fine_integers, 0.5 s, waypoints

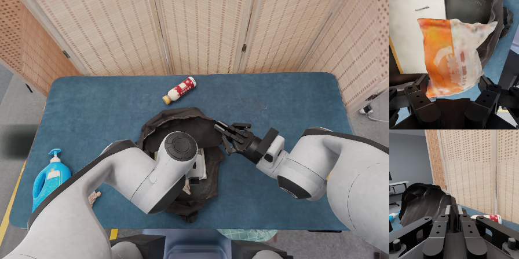R 434 -71 234, 57 82 -4, 81 -58 -12, 10. L 277 108 135, -4 25 -97, -99 -10 1, 76. Camera 149 -22 856, 40 5 -91, 5 -100 -4
43391,-7074,23362,-17021,-7611,-15373,952,27709,10839,13529,-22002,19903,2939,7600

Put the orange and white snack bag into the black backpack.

43382,-7098,23354,-17020,-7611,-15374,7,29307,6674,6717,-21470,20258,2871,7563
